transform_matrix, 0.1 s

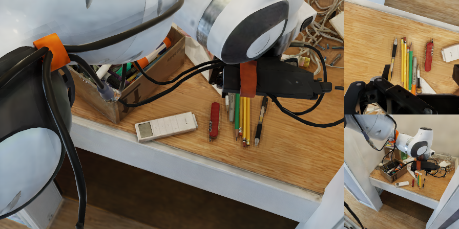R 580 -197 183, -1 -1 -100, -33 94 0, 88. Camera 85 -266 930, 46 21 -86, 41 -91 0
matrix: -0.942 -0.335 -0.013 0.580 -0.335 0.942 -0.009 -0.197 0.016 -0.004 -1.000 0.183; gripper: 0.088

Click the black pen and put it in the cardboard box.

matrix: -0.938 -0.347 -0.005 0.625 -0.347 0.938 -0.004 -0.203 0.006 -0.002 -1.000 0.156
